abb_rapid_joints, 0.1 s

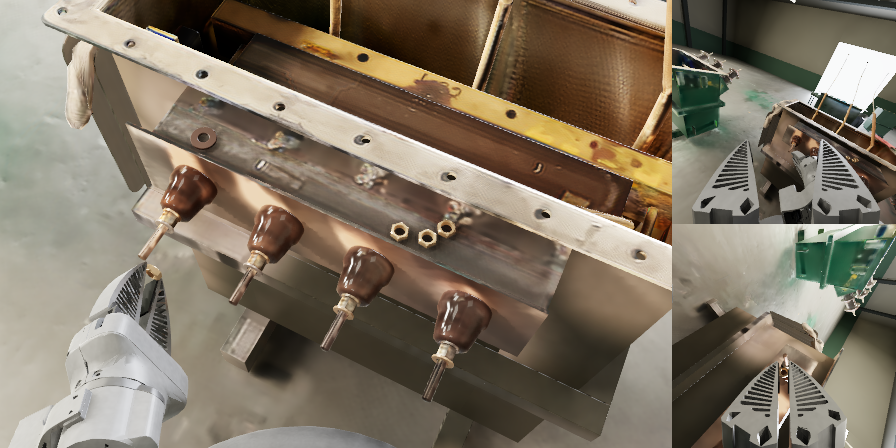R joints -57 -1 -73 -85 -107 -42 55, 505 177 790, 83 19 -53, 36 55 76, 16. L joints 141 -18 -9 -168 -17 32 -11, 353 263 976, 93 0 -37, 13 -94 32, 119. Camera 246 -39 1433, 47 5 -88, 10 -100 0
T_ROB_R: MoveAbsJ [-56.9,-0.6,-73.4,-85.2,-107.2,-41.7,54.7], vmax, fine, tool0;
T_ROB_R: g_MoveTo 15.6;
T_ROB_L: MoveAbsJ [141.1,-18.0,-8.8,-167.8,-16.6,32.0,-11.1], vmax, fine, tool0;
T_ROB_L: g_MoveTo 119.3;

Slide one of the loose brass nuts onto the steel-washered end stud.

T_ROB_R: MoveAbsJ [-56.2,0.1,-74.4,-83.3,-108.2,-40.9,54.2], vmax, fine, tool0;
T_ROB_R: g_MoveTo 11.3;
